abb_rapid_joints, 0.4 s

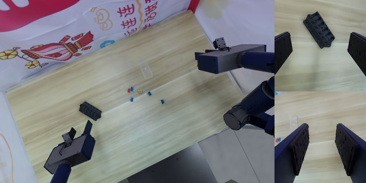R joints -52 105 96 -124 -18 133 -4, 475 -254 262, 46 5 -89, -16 -98 -14, 33. L joints -92 -110 112 -138 13 108 -12, 437 259 119, 55 -27 -79, -4 -95 30, 72. Camera 372 51 868, 14 -8 -99, -43 -90 1
T_ROB_R: MoveAbsJ [-51.5,105.1,96.0,-124.1,-17.8,132.8,-3.8], vmax, fine, tool0;
T_ROB_R: g_MoveTo 32.8;
T_ROB_L: MoveAbsJ [-91.7,-110.0,111.5,-137.7,13.0,108.0,-11.7], vmax, fine, tool0;
T_ROB_L: g_MoveTo 71.7;

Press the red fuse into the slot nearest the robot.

T_ROB_R: MoveAbsJ [-56.1,109.5,84.5,-106.8,-13.1,120.5,-9.0], vmax, fine, tool0;
T_ROB_R: g_MoveTo 31.5;
T_ROB_L: MoveAbsJ [-105.6,-108.3,86.9,-121.7,-21.3,112.7,-8.1], vmax, fine, tool0;
T_ROB_L: g_MoveTo 69.9;
